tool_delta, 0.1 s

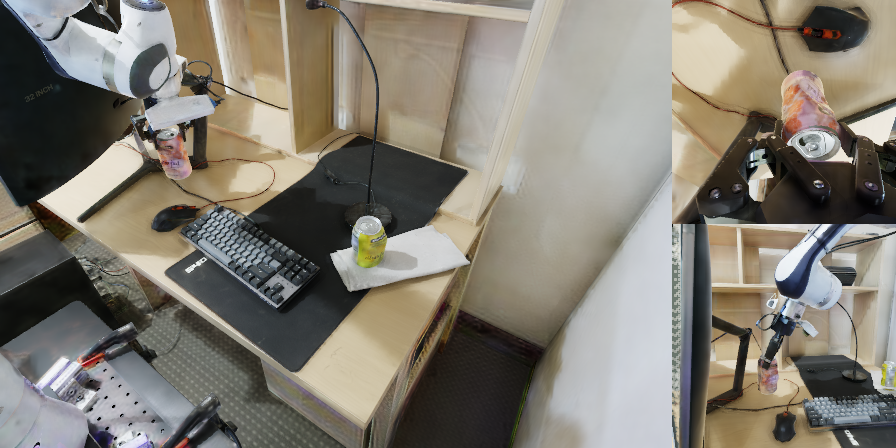R -418 438 838, -23 93 28, -78 -1 -62, 65. Camera 623, 0 65 76, 100 0 0

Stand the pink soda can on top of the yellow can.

R532492479506500512499
